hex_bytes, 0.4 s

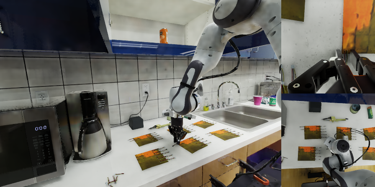R 207 405 668, -1 100 0, 47 1 -88, 20. Camera 424, -1 13 99, 100 5 0

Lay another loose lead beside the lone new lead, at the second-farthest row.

5448217517FB8088D7C54
